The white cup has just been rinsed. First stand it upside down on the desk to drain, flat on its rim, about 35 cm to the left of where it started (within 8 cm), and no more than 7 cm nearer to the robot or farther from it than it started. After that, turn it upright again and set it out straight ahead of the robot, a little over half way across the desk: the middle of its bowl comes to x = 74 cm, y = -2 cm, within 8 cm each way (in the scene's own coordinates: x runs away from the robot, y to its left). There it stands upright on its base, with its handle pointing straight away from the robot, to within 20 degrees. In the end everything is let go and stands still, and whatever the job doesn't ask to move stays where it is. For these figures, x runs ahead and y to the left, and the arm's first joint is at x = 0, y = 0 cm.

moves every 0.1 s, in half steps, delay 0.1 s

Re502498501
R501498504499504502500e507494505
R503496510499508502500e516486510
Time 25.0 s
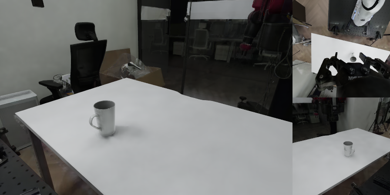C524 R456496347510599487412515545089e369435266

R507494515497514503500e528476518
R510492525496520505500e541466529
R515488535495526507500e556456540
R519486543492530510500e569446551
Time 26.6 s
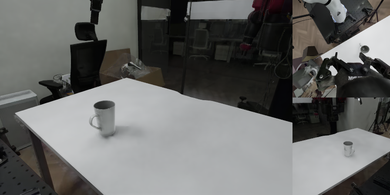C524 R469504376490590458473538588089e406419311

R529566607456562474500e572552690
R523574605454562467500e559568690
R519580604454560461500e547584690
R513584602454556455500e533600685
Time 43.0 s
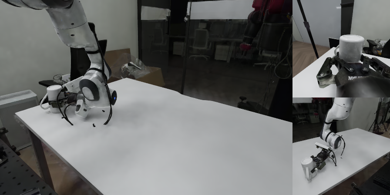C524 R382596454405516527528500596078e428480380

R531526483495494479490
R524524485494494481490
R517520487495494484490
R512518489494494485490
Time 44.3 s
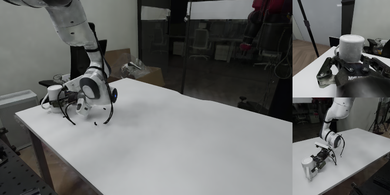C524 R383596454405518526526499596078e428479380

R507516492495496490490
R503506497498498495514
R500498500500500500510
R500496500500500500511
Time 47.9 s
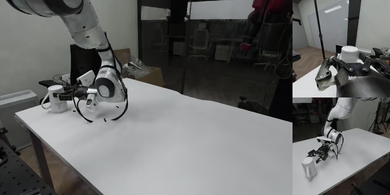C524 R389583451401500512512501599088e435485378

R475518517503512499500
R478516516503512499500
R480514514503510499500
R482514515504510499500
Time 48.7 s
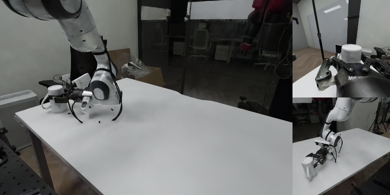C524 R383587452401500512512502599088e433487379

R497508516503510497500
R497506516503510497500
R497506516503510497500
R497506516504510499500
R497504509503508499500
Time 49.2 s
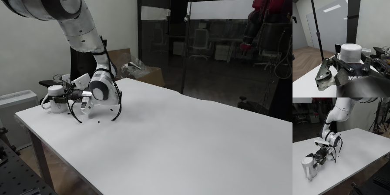C524 R383587453401500514514501599088e433487379

R497502503503506499500
hold
hold
R501494498
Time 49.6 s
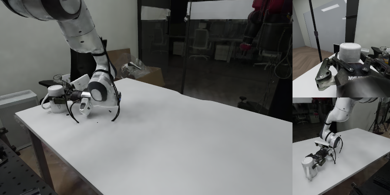C524 R383588454401500517517500599088e432487380

R503494499
R502494501
R502494501
R503494499
R501496498
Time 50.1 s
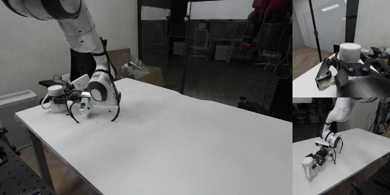C524 R383588454401501517517499599088e432487379

hold
hold
hold
hold
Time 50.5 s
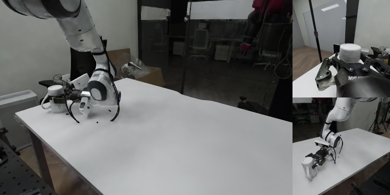C524 R383587454401501517517500599088e432486379

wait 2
R502500501500500500460
R502500501500500500460
R502500501500500500460
R502500501500500500460
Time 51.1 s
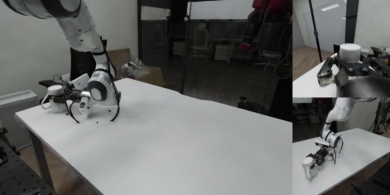C524 R383587454401501517517500599074e432486379

R502500501499500502460
R502498501499500502460
R506480500502500501490
R513462500
R525448502516506495490
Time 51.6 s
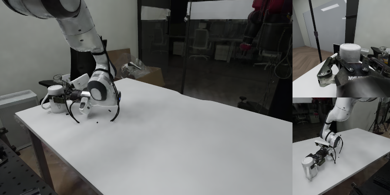C524 R383587454401501517517500599074e433485379

R535438502529512489490
R542438502541516485490
R542440500546518482490
R542444500549518481490
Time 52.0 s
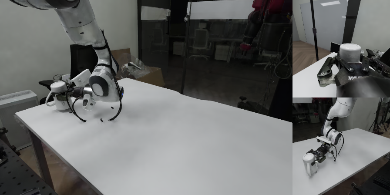C524 R388583455403505522521485597074e434479377

R542450500549518481490
R546454501548518478490
R550456502548518478490
R556458503548518476490
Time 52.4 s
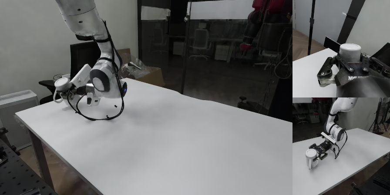C524 R395579456406509532526460588074e435471374

R560458504549518475490
R566458506548518472490
R569460509548516472490
R571460510546514470490
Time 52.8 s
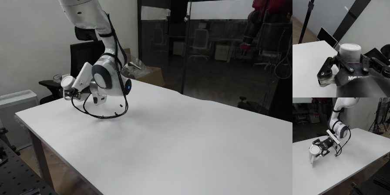C524 R405576456410514542525437574074e437465370

R575464511546514470490
R576466512547514468490
R578468512545514467490
R582470514544512464490
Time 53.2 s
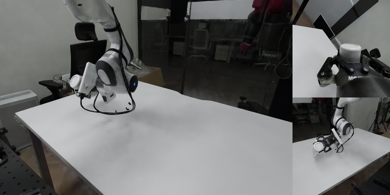C524 R417574457416518552517420557074e438461367

R584470514544512464490
R586472515543510462490
R588474515543510462490
R590478516542510459490
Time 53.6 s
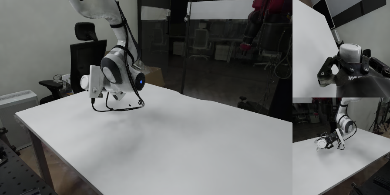C524 R431573458424523560503408539074e440459364

R591478519542510459490
R593480519540508457490
R594482522538508456490
R597484525537506455490
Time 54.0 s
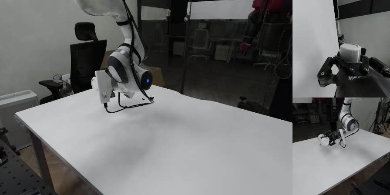C524 R444574459432527568484404523074e442458362

R598486528535506453490
R598488528533504452490
R600492530534504450490
R598496530532502450490
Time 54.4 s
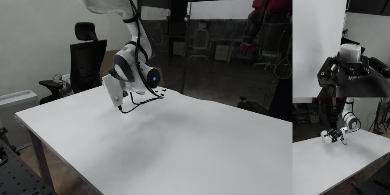C524 R461574460443533575459409509074e443458361

R597502531532502450490
R596508533530500449490
R596514533529500447490
R595518533527500446490
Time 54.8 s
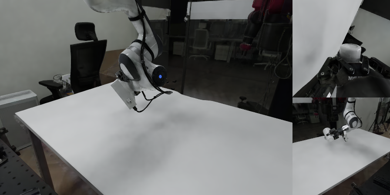C524 R473575461452537580440420501074e444458361

R592518534527500446490
R589520535527498446490
R588522534527498446490
R585524536527498446490
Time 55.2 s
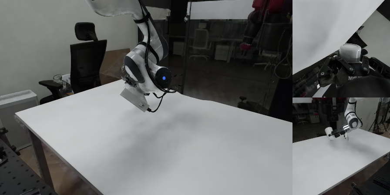C524 R485579462463540584421439495074e446462362

R581526534528498444490
R576528532526498443490
R571528533524498443490
R565530533520498441490
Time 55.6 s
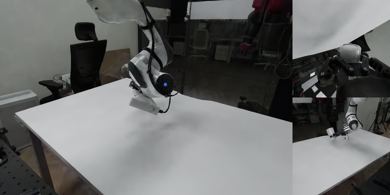C524 R495584463474540588408462490074e448467363

R560530534518498441490
R550538532515496450490
R540540531513496462490
R532540530510496472490
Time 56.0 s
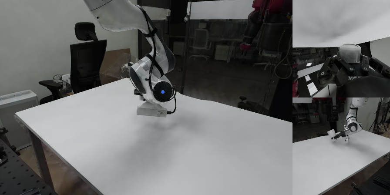C524 R503590463484540590402487489074e449472365

R528536531510496478490
R525526532508496482490
R521518532507498486490
R517514531508498488490
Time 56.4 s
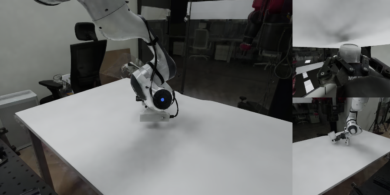C524 R505596463487540591401495488074e450477366

R513512530508498490490
R511512529507498492490
R509512529507496492490
R509508529506496494490
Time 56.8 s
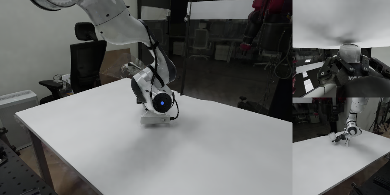C524 R506599463488540591401497488074e451480366

R508504526506496494490e491528514
R507504523506498494490e491526514
R505504523505496493490
R501504522505496493490
